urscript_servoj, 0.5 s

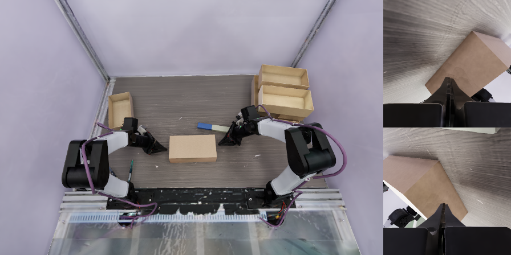R joints 14 96 47 -21 -37 48, 258 -109 44, 11 66 -74, -41 -65 -64, 0. L joints -1 88 35 -20 40 -49, 235 170 34, 20 -64 -74, 59 -52 62, 0. Camera -113 16 856, 49 2 -87, 0 -100 -3
servoj([0.2416, 1.6742, 0.8144, -0.3584, -0.6517, 0.8369]) # right
rq_move(255) # right
servoj([-0.0191, 1.5388, 0.6105, -0.3573, 0.6905, -0.8474]) # left
rq_move(255) # left

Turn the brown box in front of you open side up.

servoj([0.2557, 1.6823, 0.7822, -0.3726, -0.6370, 0.8429]) # right
